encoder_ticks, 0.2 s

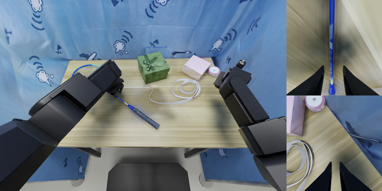R joints -20 23 17 -82 -21 -49 70, 584 -366 123, 37 -28 -89, -60 -80 0, 14. L joints 43 -9 -46 46 76 72 -56, 603 173 38, -8 -9 -99, 79 -61 -1, 35. Torso joints 17. Base. Camera 218 23 636, 53 1 -85, 0 -100 -1
1826,2308,2247,1119,1808,1485,2843,14,2541,1942,1527,2573,2910,2865,1416,35,17,0,0,2048

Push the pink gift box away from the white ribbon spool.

1826,2309,2245,1119,1808,1486,2843,15,2561,1896,1463,2691,2888,2940,1348,36,17,0,0,2048
